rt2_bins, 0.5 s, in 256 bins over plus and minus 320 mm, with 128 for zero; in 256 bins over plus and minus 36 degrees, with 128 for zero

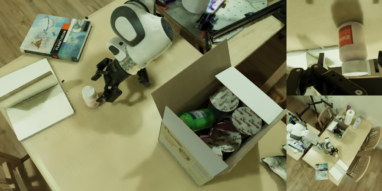R 647 94 69, 65 -31 -69, 42 91 -1, 86. Camera 791 509 833, -30 -34 -89, -75 66 0

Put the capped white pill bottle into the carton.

0 131 127 124 128 128 128 135
